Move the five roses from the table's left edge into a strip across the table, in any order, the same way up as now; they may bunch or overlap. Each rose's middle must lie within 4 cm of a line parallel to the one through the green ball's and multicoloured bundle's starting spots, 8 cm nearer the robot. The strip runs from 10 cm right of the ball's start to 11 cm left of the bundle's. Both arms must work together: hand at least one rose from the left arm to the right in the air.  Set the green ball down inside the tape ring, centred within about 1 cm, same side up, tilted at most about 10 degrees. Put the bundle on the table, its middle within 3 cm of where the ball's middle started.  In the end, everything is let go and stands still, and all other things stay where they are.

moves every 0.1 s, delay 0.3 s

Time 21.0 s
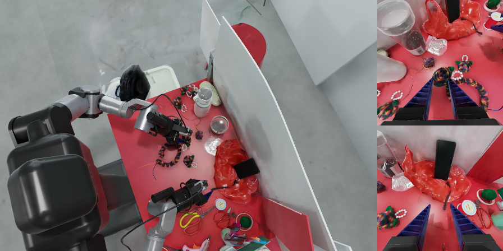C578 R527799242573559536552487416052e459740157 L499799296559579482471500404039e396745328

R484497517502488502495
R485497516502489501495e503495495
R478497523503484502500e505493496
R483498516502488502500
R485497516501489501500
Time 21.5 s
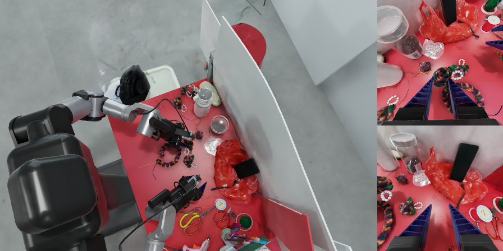C578 R519798250562559551569491428045e462736154 L501799293559579482471500404039e400746325

R477497523502484502500
R484497517502488501500
R486498515502489501500
R481499518502487502500
R485499515501489501500
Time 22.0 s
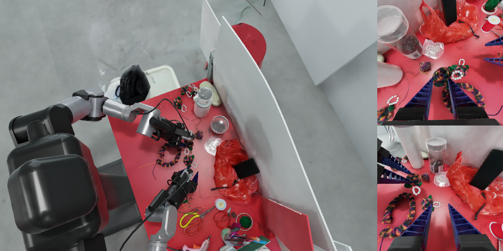C578 R508797261545559567585496447042e466732154 L501799293559579482471500404039e400746325

R489500512500494501500
R490500511500497500500
R489499511500498500500
R490499508500498500500
R492499507
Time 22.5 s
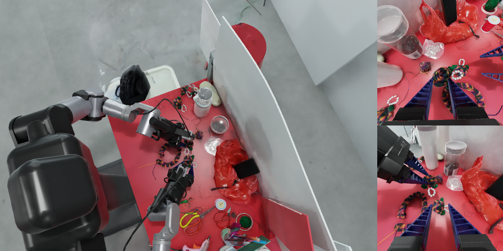C578 R501796269532558575592499461042e470729156 L501799293559579482471500404038e400746325

R494499506
R495499505500499501500 L500500500500500500504
R495500504
R496499504
R496500504500499500500
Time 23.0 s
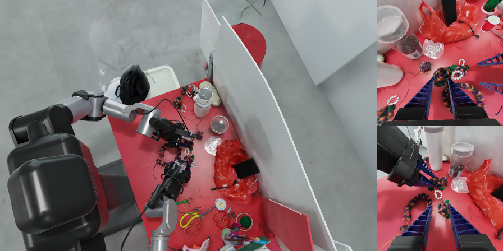C578 R497796273530557576593500463042e470731158 L501799293559579482471500404038e400746325

R496500504
R498500502
hold
hold
hold
